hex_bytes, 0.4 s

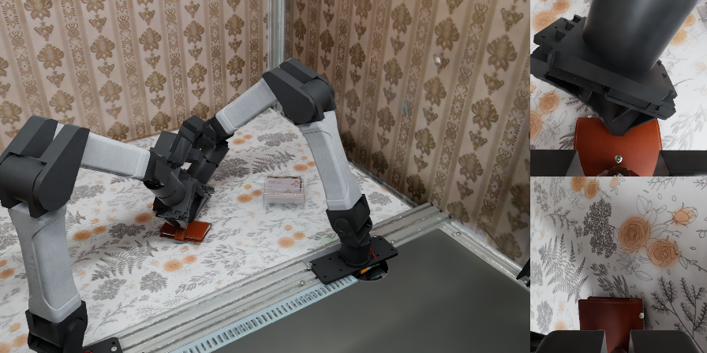R -176 736 933, -55 73 -40, 22 59 78, 0. L -192 714 885, 15 81 57, 97 1 -26, 19. Camera 762, 0 55 84, 100 0 0

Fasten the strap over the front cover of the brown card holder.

800800800800800800FFF7FE800811800800800C56
